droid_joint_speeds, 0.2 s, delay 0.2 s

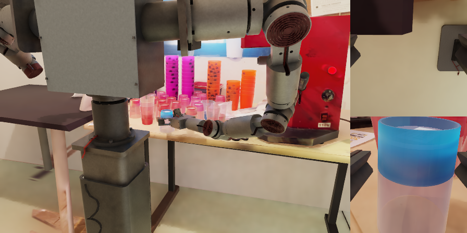R joints 128 -81 -150 -54 62 -13 -22, 448 37 63, 64 76 -15, 77 -64 4, 73. L joints 36 47 -64 -114 -80 130 -69, 308 471 184, -3 1 -100, 0 -100 -1, 82. Camera -682 -428 456, 89 33 -30, 34 -94 -1

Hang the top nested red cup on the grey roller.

[-0.18, 0.05, 0.38, -0.32, 0.03, 0.31, -0.29, 0.00, 0.00, 0.00, 0.00, 0.00, 0.00, 0.00, 0.00, 0.01]
